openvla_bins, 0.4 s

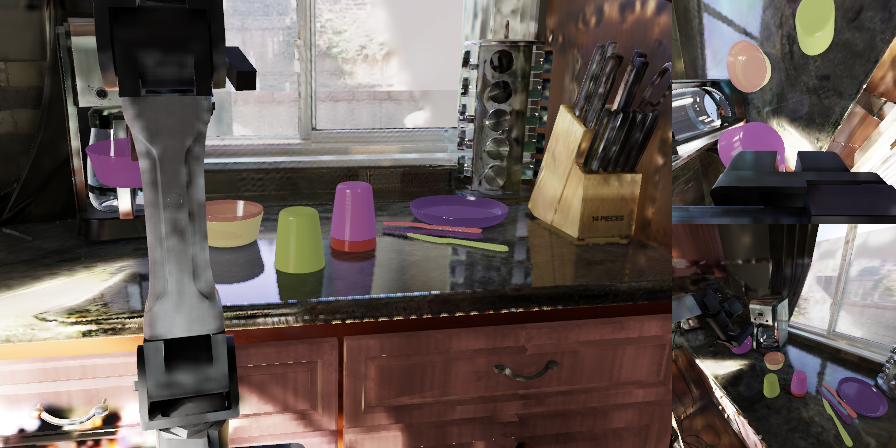R -257 -93 751, -12 82 55, 38 55 -74, 0. Camera 298, 0 -96 -27

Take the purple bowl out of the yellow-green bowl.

94 190 117 115 97 112 0
